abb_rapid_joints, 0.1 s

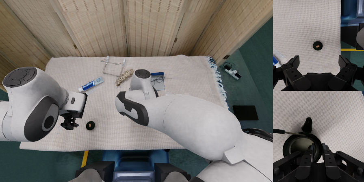R joints 12 13 16 -133 14 139 98, 420 13 96, -19 15 -97, -78 57 24, 16. L joints -1 -40 1 -154 1 112 46, 323 255 289, -5 1 -100, -100 2 5, 85. Camera 196 -23 861, 41 2 -91, 3 -100 -1
T_ROB_R: MoveAbsJ [11.7,13.1,16.1,-133.2,14.2,139.1,97.6], vmax, fine, tool0;
T_ROB_R: g_MoveTo 15.5;
T_ROB_L: MoveAbsJ [-0.7,-39.6,0.8,-153.8,1.1,111.7,45.8], vmax, fine, tool0;
T_ROB_L: g_MoveTo 84.9;

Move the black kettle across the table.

T_ROB_R: MoveAbsJ [13.8,18.0,16.7,-127.8,13.2,137.6,99.6], vmax, fine, tool0;
T_ROB_R: g_MoveTo 0.1;
